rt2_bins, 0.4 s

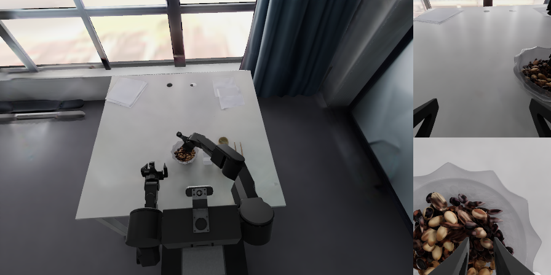R 585 74 59, 23 33 -92, 82 -57 0, 27. L 433 254 126, 94 0 -34, -1 -100 -3, 99. Camera -176 -9 1321, 55 -3 -83, -6 -100 0

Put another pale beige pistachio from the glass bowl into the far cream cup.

0 130 133 113 128 128 128 185 128 128 128 128 128 128 2
